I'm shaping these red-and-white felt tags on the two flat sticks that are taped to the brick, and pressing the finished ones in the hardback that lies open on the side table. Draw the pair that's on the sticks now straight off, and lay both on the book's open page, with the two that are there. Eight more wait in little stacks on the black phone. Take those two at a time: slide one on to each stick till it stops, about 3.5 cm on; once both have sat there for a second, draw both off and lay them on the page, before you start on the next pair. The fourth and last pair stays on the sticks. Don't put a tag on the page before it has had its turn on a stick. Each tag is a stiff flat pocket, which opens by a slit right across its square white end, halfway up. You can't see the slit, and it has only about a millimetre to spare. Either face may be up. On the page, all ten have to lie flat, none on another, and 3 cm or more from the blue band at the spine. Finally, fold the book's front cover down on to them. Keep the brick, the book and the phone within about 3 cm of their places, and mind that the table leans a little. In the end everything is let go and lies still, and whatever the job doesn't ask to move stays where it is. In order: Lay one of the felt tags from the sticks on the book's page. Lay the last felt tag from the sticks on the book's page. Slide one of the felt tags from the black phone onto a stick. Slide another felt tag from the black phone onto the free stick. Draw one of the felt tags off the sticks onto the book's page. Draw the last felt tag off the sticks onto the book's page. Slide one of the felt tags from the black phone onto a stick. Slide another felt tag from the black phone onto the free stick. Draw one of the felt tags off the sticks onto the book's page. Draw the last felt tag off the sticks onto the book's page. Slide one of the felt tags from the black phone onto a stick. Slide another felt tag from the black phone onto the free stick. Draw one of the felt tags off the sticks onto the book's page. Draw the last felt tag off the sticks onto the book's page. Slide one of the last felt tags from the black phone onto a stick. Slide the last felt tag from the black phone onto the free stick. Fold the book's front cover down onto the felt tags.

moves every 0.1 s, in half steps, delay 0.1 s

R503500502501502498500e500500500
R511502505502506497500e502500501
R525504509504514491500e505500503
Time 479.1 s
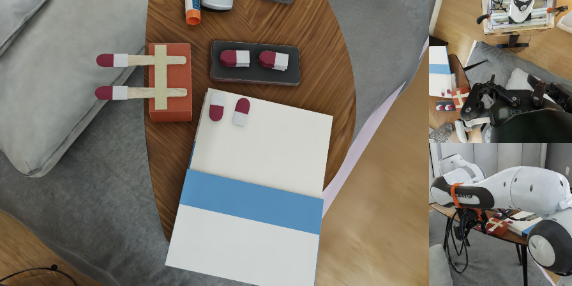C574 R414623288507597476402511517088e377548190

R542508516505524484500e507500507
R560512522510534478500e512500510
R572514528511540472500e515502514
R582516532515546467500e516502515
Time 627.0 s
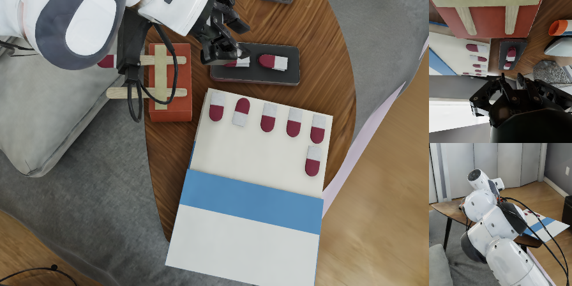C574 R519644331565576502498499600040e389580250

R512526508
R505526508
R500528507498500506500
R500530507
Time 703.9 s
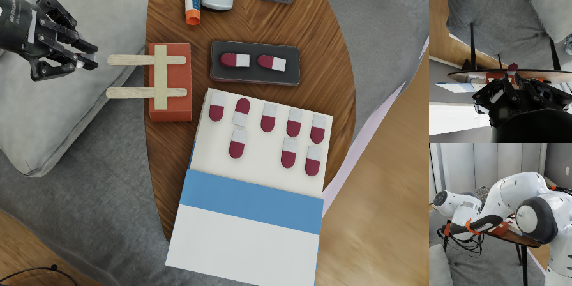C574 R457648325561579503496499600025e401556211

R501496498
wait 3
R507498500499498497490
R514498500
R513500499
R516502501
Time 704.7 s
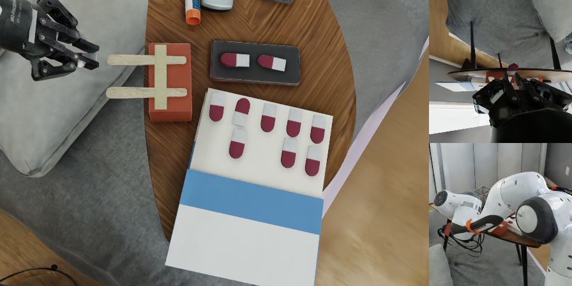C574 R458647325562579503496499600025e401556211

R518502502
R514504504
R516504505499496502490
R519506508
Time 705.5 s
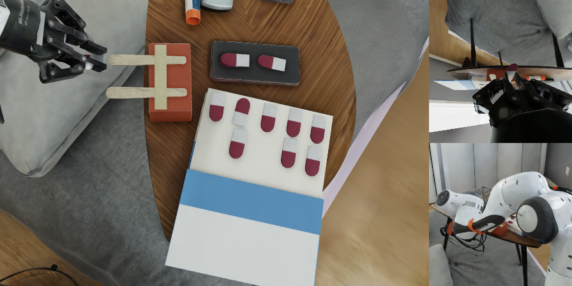C574 R461647324563578503496499600024e401556210

R505508510498494503490
R505508510498494503490
R505508508
R503506509
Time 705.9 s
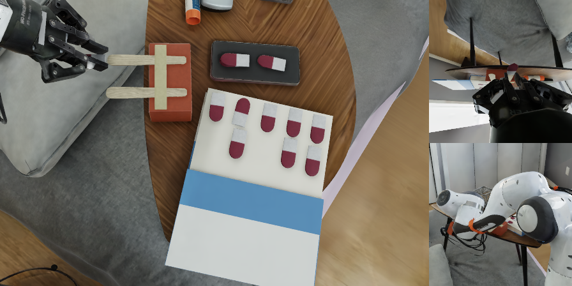C574 R462647324563578504495500600024e402556210

R502504508
R500500507
R497498505
hold
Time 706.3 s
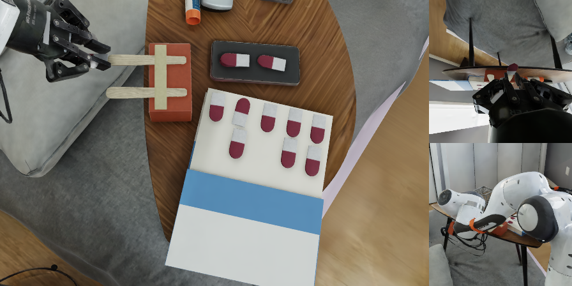C574 R462648325562579504493500600024e403557210

hold
hold
R501498496
R502498494
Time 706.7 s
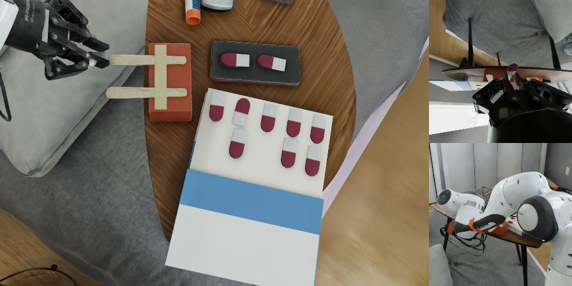C574 R462648326561579505493500600024e403557211

R501498496
R501498496
R501498496
R501498496
R502498494
R502500494
R502500494
R502498494
R501498496
R501498496
R501500496
R499500497
R498502496
R498502496
R498502496
R498502496
R498502496
hold
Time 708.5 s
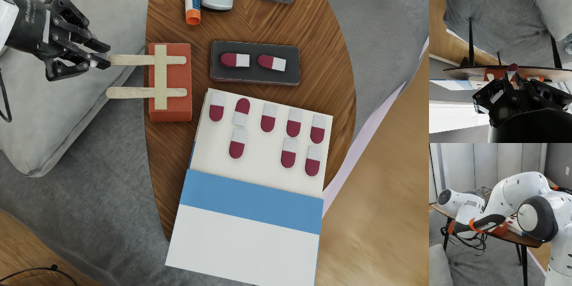C574 R462647325562578504494500600024e403557211

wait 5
R498502503
R498504506
R498504506
R498504506
R498504506
R498504506
R498504506
R498504506
R498504506
R499502504
R499502504
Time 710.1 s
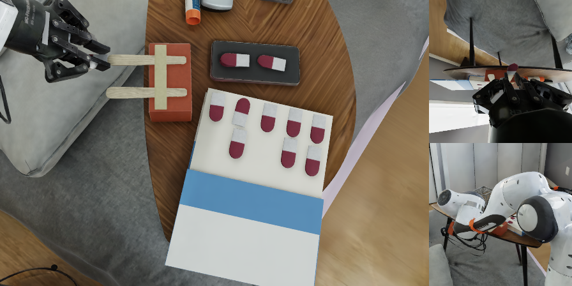C574 R462648325562578504494500600024e403556210

R499500504
R499498504
R502498504
R502496504
R502496504
R503498502
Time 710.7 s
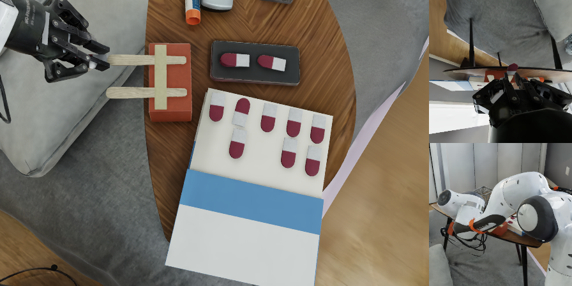C574 R462648325562579504494500600024e403557211

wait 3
R504500501
R509498501
R512498500501502498490
R514498500
R513500499
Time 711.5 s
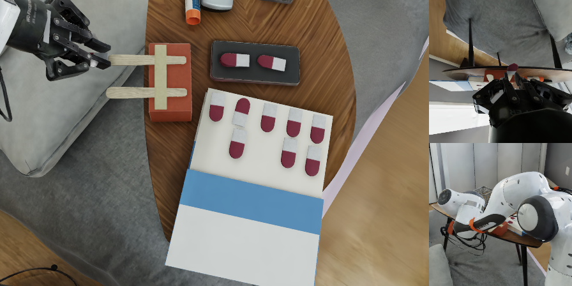C574 R462648325561579504494499600024e403557211

R510500499
R507500500
R506500499
R506500499
R506500499
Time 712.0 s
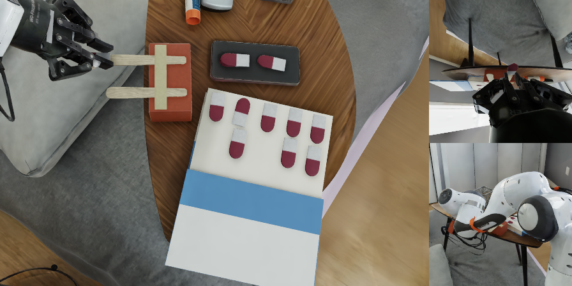C574 R464648325561579504495499600024e404557211

hold
hold
hold
hold
